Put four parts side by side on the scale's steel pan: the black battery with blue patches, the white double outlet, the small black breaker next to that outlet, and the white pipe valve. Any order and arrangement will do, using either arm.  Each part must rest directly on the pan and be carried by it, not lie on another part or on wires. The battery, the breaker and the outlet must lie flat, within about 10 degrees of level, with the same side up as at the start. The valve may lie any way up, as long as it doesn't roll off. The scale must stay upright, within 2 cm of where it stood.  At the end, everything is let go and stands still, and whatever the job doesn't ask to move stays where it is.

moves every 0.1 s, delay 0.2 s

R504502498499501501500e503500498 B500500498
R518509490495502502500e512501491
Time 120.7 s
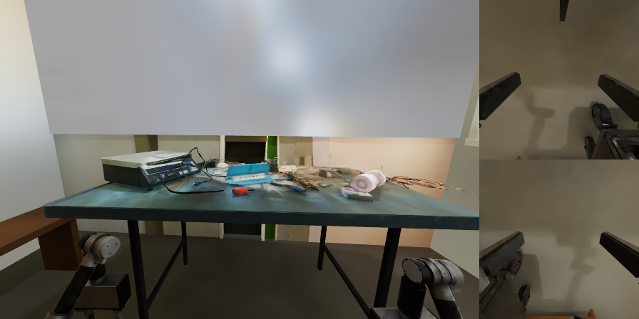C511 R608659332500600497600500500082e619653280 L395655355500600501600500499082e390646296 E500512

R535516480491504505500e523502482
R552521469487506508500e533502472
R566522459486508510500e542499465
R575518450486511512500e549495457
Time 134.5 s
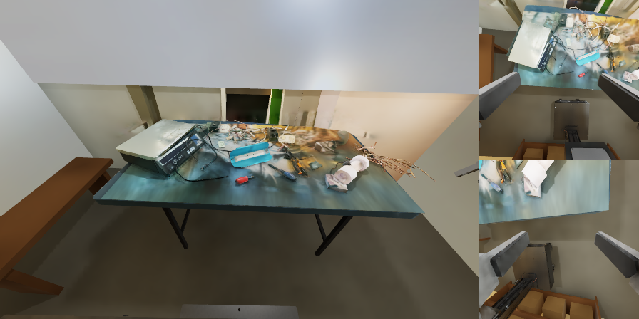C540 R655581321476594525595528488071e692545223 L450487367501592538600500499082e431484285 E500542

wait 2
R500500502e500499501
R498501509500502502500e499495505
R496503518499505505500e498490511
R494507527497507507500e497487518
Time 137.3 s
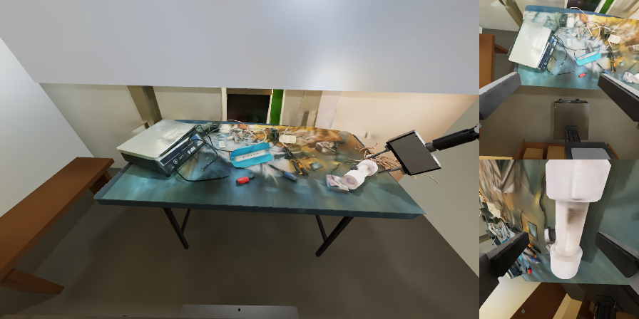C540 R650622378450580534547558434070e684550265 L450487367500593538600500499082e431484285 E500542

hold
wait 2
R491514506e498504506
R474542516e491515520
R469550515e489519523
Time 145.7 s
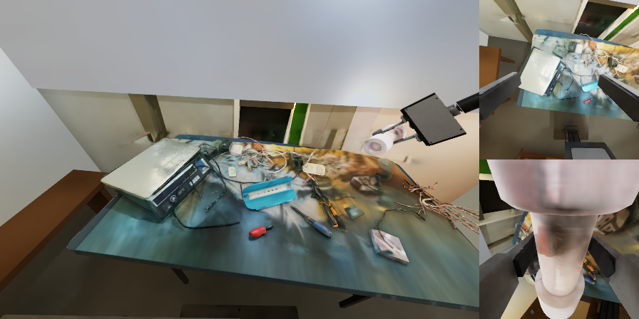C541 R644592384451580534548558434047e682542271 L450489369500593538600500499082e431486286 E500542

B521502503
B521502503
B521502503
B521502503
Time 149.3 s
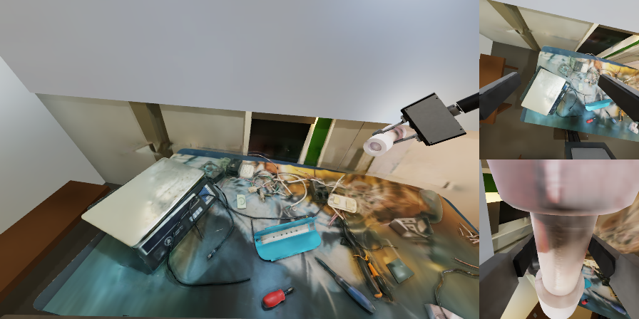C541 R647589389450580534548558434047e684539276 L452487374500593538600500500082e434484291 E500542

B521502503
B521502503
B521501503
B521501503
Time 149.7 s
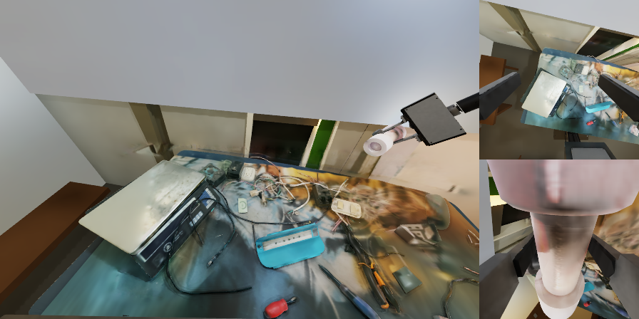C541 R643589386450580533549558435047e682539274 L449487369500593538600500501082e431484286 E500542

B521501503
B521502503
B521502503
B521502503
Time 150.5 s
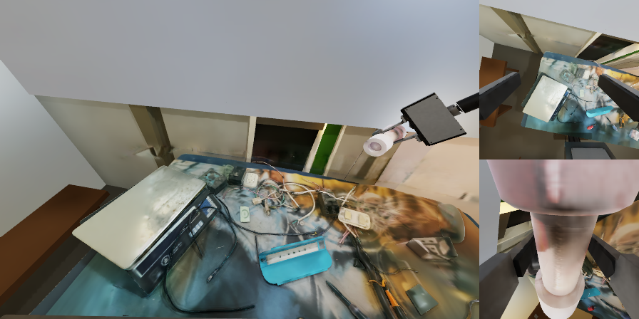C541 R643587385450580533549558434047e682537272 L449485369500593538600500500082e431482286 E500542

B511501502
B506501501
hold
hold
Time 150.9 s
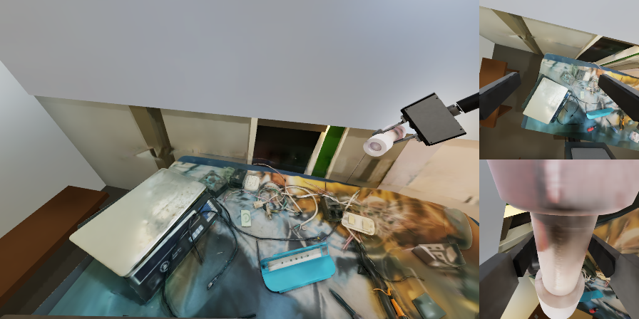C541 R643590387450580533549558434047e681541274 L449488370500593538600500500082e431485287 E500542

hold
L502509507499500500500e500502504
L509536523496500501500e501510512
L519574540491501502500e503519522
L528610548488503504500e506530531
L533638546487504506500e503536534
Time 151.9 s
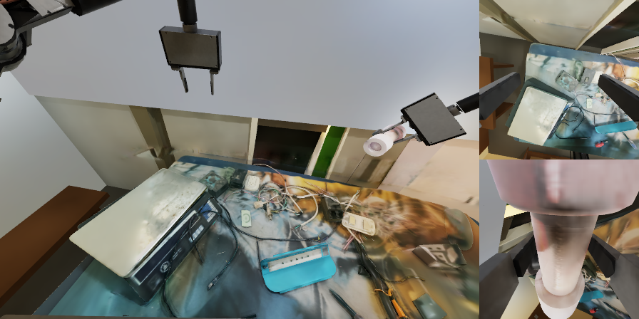C541 R644590387450580533549558434047e682540274 L467553394495598518599507492082e432503305 E500542

L534595483491508500500e502530518
L534579475492509499500e502527514
L544594465493511497500e501534516
L544590454491511496500e500533515
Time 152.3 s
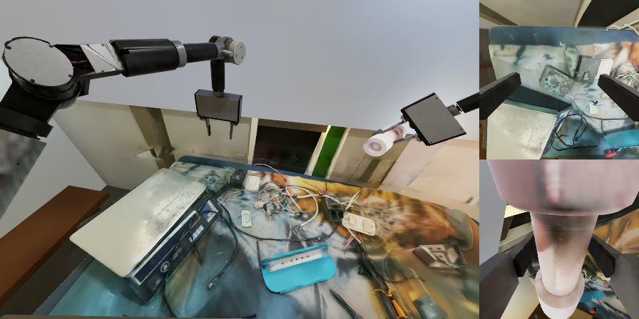C541 R644590387450580533549558434047e682540274 L482594390495600508598507479082e434516313 E500542

L526549470495507497500e500520508
L510519488498503499500e501508503
L502503497
hold
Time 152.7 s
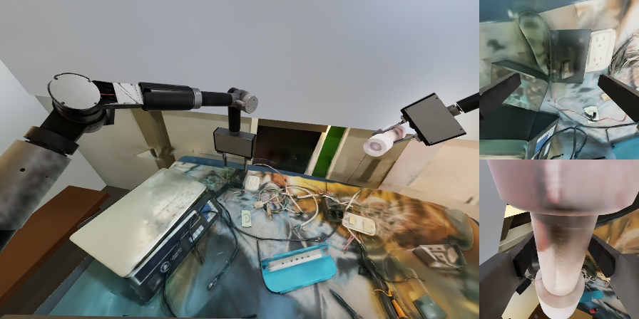C541 R644590387450580533549558434047e682540274 L496622377500600500594500467082e434526318 E500542

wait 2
L503518503e504512503
L508551505e513534507
L509558503e514539507
L505532499e508522503
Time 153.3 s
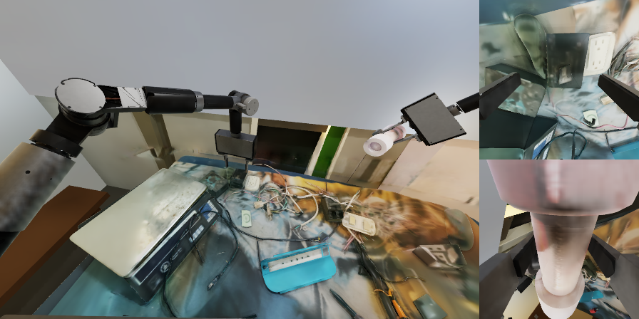C541 R644590387450580533549558434047e682540274 L497627378500600501595500467082e435529318 E500542

L502507499
hold
hold
hold
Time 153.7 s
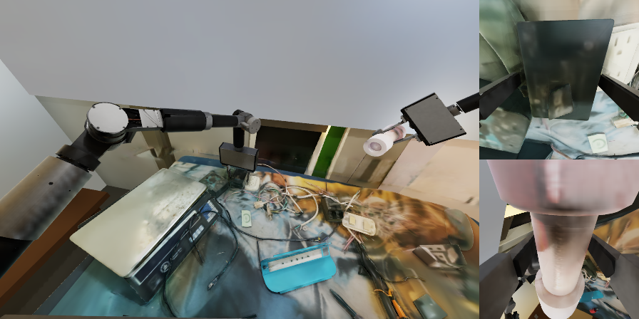C541 R644590387450580533549558434047e682540274 L499639378500600500594500467082e439538320 E500542

L499500500500500500460
L500500500500500500460
L500499500500500500460
L500500500500500500460
L500500500500500500460
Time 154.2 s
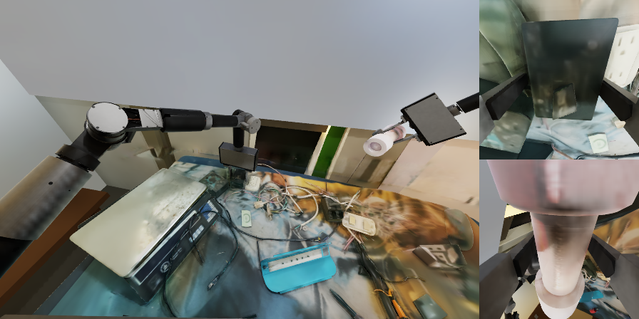C541 R644590387450580533549558434047e682540274 L499639378500600500594500467067e438537320 E500542

L499476497
L498452493
L497441494
L497442494
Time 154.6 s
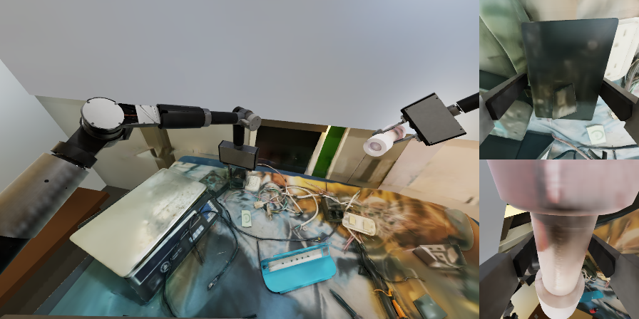C541 R644590387450580533549558434047e682540274 L498633376499600499594501466067e437534319 E500542

L498442493
L498442493e488475492
L498442493e489478493
L499443492
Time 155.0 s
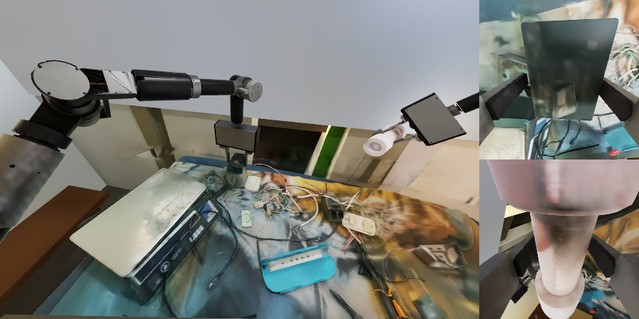C541 R644590387450580533549558434047e682540274 L497609373499600499594501467067e434520315 E500542

L499466496
L500490500
hold
hold
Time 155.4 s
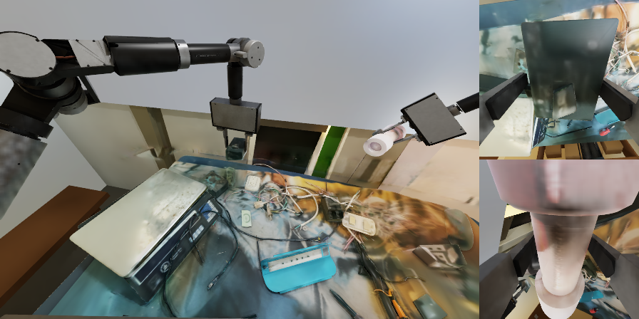C541 R644590387450580533549558434047e682540274 L497591371500600500594500467067e431513312 E500542

L497500500e497499501
L486503500499500501490e488498503
L472505499498500502490e476497506
L459507497497500502490e463497508
L449509494497500502490e451497508
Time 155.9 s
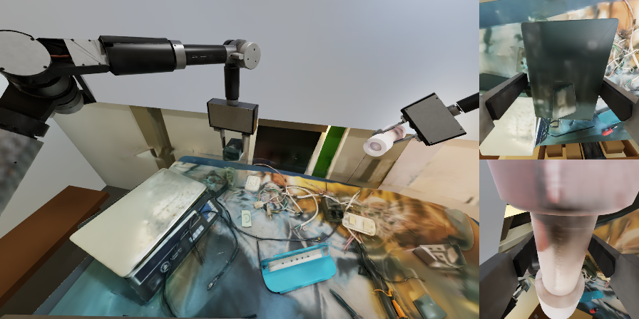C541 R644590387450580533549558434047e682540274 L492592371499600499594501467067e427513313 E500542

L441511491496500502490e443499507
L435512486496501502490e436502505
L433512482497502502490e430504501
L433512476498504501490e427507496
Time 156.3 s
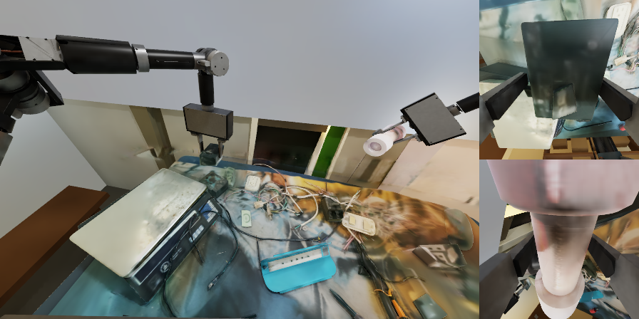C541 R644590387450580533549558434047e682540274 L470597368495600494594503466067e406512316 E500542

L435512472499504500490e425511490
L438512470500504499490e426514485
L443512468501505499490e430517481
L449511466502505499490e435519477
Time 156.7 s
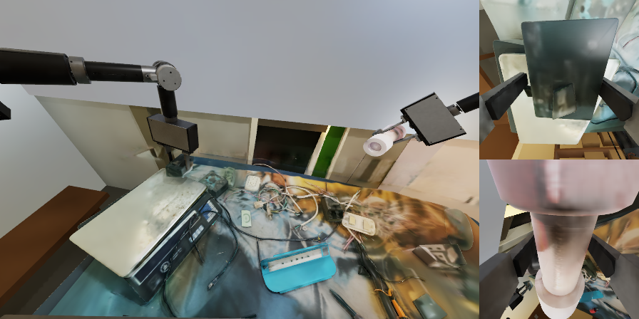C541 R644590387450580533549558434047e682540274 L442602358492599493592504460067e376515314 E500542

L456510467503504498490e441519474
L462509469503504498490e448519473
L469508472503503498490e457518474
L477506477503502498490e466515477
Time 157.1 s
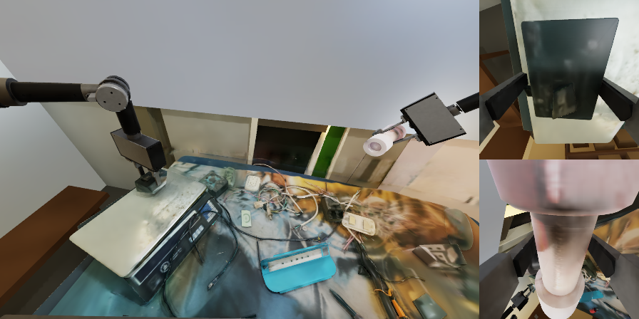C541 R644590387450580533549558434047e681540274 L421607344493600496589504454067e350523305 E500542

L484504483503502499490e476512482
L491503490e486507489
L497501496e494503495
hold
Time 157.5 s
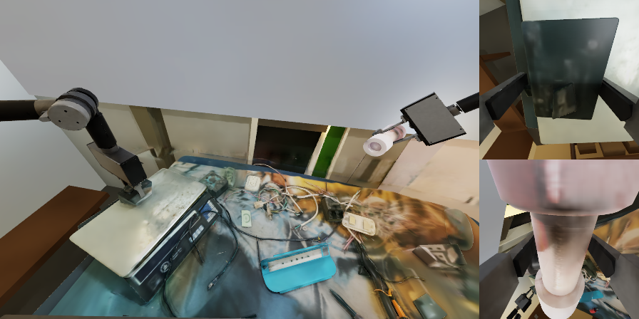C541 R644590387450580533549558434047e681540274 L413610335495600501587505451067e337528297 E500542

hold
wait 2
L500500500500500500514
L500500500500500500513
L500500500500500500508
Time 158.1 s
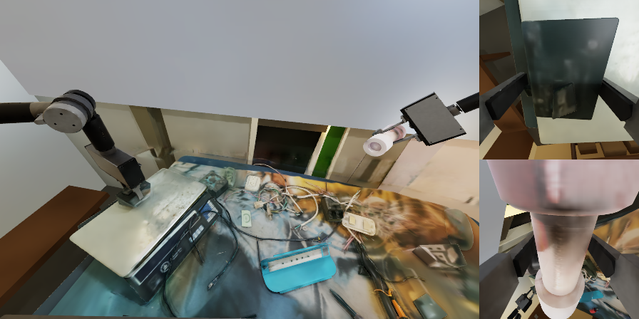C541 R644590387450580533549558434047e681540274 L412610335495600501587505450069e336529296 E500542

hold
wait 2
L500482500
L501464500
L502457501
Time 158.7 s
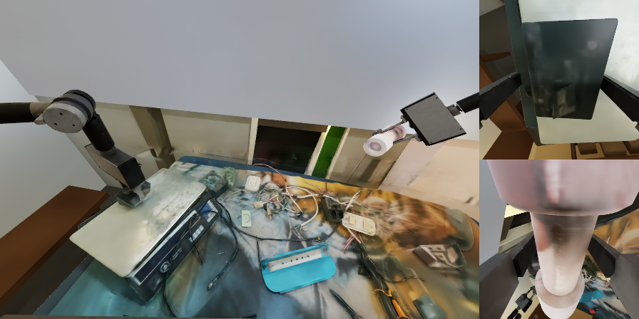C541 R644590387450580533549558434047e681540274 L412609335495600500587504451081e336528296 E500542

L502458501
L502475501e501495498
L501492501e499503501
hold
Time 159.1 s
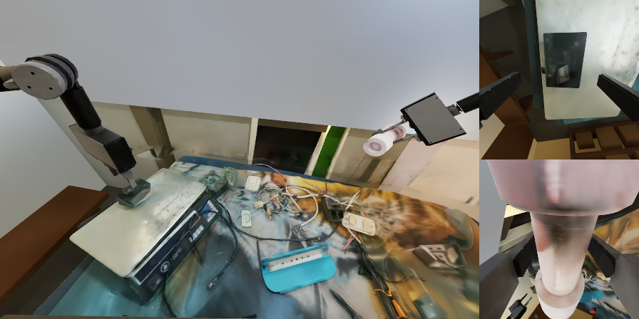C541 R644590387450580533549558434047e681540274 L412593335495600501587504451081e338522294 E500542

hold
hold
L504501503e502499502
L514503511499498499500e513497511
L528507522499495499500e527494522
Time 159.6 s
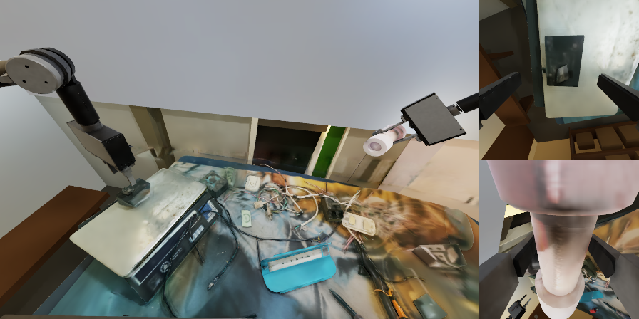C541 R644590387450580533549558434047e681540274 L413592335495600501587505451081e339523295 E500542

L541512531498494500500e542492532
L554518538498493500500e556493538
L565524542499491500500e568496540
L574530543500491501500e579501539
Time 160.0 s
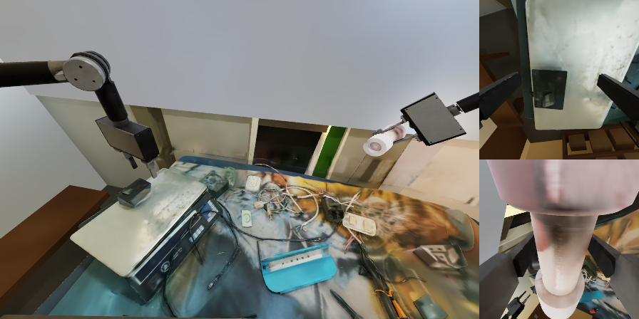C541 R644590387450580533549558434047e681540274 L427595346497600499590503457081e352521304 E500542

L581535541502491501500e587506535
L586538537503492500500e591512527
L588540531504493499500e591517519
L588539524505493499500e589521510
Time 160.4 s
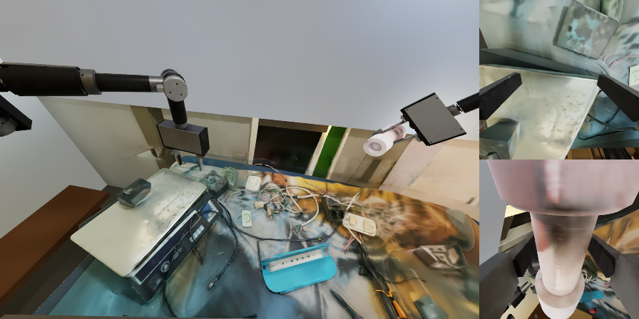C541 R644590387450580533549558434047e682540274 L459608364497600501596503471081e385522319 E500542

L583535516506495499500e583523502
L576530509506497498500e572522496
L564524503505497498500e559519492
L548517500504498498500e543515492
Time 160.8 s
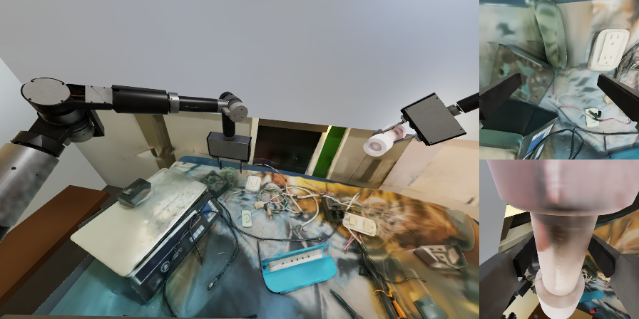C541 R644590387450580533549558434047e682540274 L495623374500600509598502480081e419530323 E500542

L529510499503499499500e525509494
L511504499e510504498
L502501500
hold
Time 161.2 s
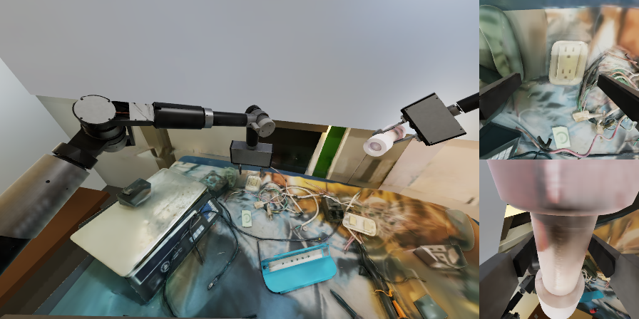C541 R644590387450580533549558434047e682540274 L512629374502599514599500483081e436535320 E500542

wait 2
L505515506500504500500e505516502
L512544515500509500500e515546503
L512553513499509500500e518552502
L507531503498504500500e510528500
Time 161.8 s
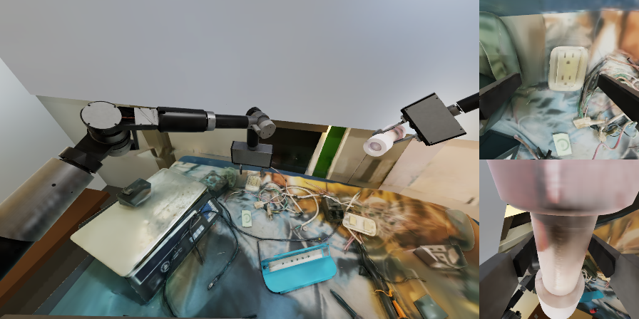C541 R644590387450580533549558434047e682540274 L513634377502599515598501479081e437539320 E500542

L502507500
hold
hold
hold
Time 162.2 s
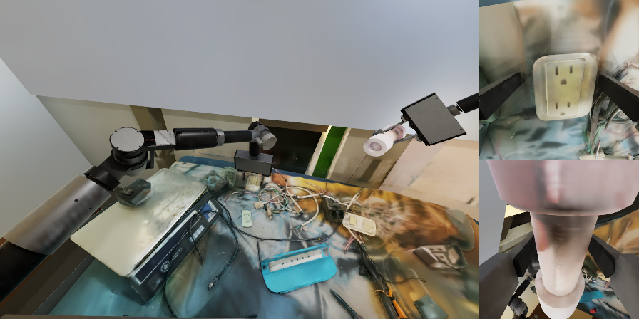C541 R644590387450580533549558434047e682540274 L515645379503599513596501474081e442551320 E500542

L500500500500500500460
L500500500500500500460
L500500500500500500460
L500500500500500500460
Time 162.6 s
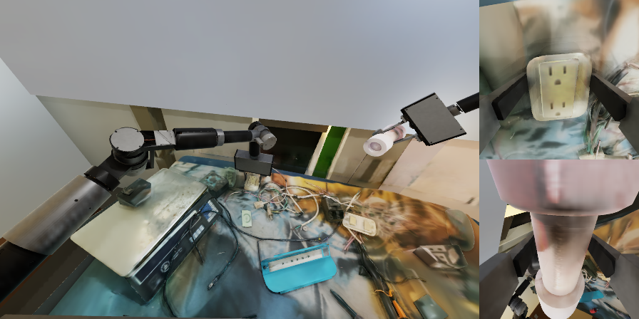C541 R644590387450580533549558434047e682540274 L516645379503599513596501474061e442551320 E500542

L500499500500500500460
L499479496
L498459493
L498449493
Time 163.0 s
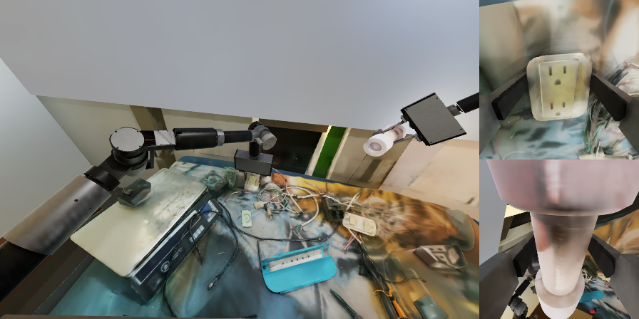C541 R644590387450580533549558434047e682540274 L516643378503599513596501473061e441550320 E500542

L498449493
L499449493
L499449493
L499450492
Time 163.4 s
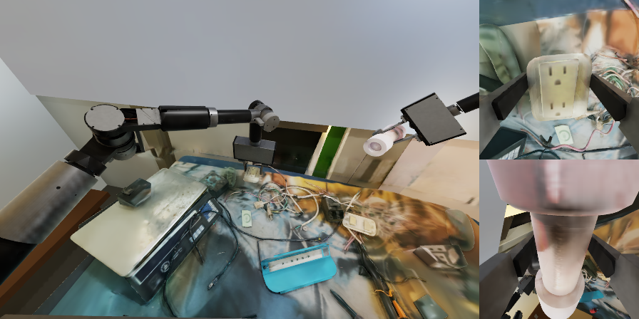C541 R644590387450580533549558434047e682540274 L515624375503599513596501473061e438538320 E500542

L498450492e492477495
L499470496e494488498
L501491500
hold
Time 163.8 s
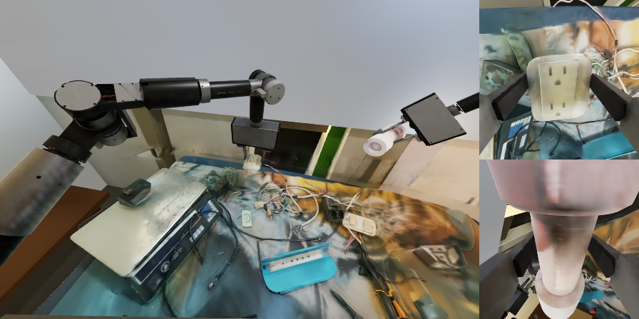C541 R644590387450580533549558434047e682540274 L514604371503599513596501473061e435528318 E500542

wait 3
L495501501e493499502
L481502504500501500490e480499506
L462504507499502501490e463499511
L444505509498503502490e447501513
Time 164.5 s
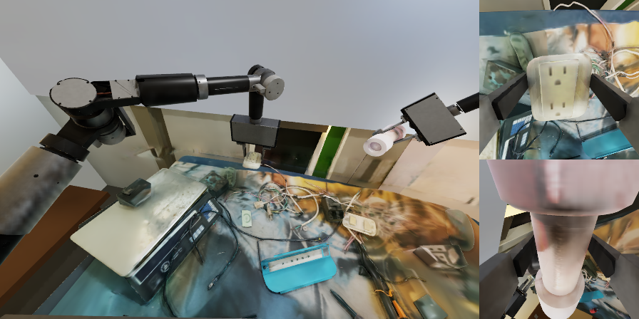C541 R644590387450580533548558434047e682540274 L512603372503599513596501473061e432528318 E500542

L430507507498505502490e433504513
L420509503498506501490e421507510
L414511498498506500490e414510503
L413511492499506500490e411514495
